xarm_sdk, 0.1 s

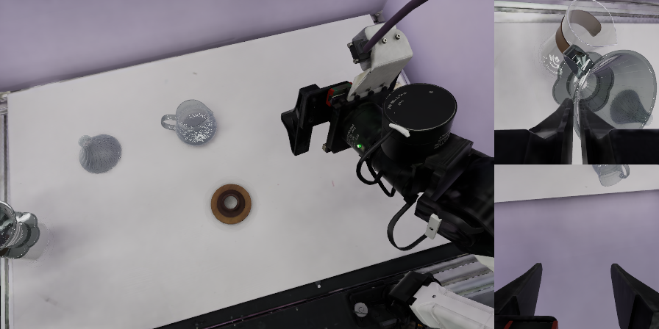R 340 -160 359, 90 21 -39, -15 97 17, 89. L 279 437 210, 32 57 -76, 92 -1 39, 5. Camera 138 -3 781, 31 -8 -95, -25 -97 0
right.set_servo_cartesian([339.9, -159.6, 359.4, 156.5, 64.7, 167.4])
right.set_gripper_position(850)
left.set_servo_cartesian([279.1, 437.0, 209.5, 152.9, -31.8, 104.6])
left.set_gripper_position(44)

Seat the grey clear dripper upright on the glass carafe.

right.set_servo_cartesian([340.0, -159.5, 359.6, 156.4, 64.7, 167.3])
left.set_servo_cartesian([282.1, 442.9, 217.6, 150.2, -32.2, 107.8])
left.set_gripper_position(0)
